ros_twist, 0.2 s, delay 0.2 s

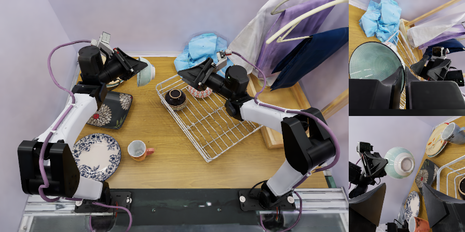R 404 0 253, 62 78 3, 36 -25 -90, 64. L 425 149 289, 76 -62 -18, -22 -52 83, 6. Camera -111 42 853, 49 -1 -87, -1 -100 0

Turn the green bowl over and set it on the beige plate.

right_twist: {linear: {x: 0.016, y: 0.007, z: -0.027}, angular: {x: -0.65, y: -0.20, z: 0.12}}
right_gripper: {position: 0.061}
left_twist: {linear: {x: 0.087, y: 0.108, z: -0.039}, angular: {x: 0.70, y: 0.00, z: -0.05}}
left_gripper: {position: 0.000}
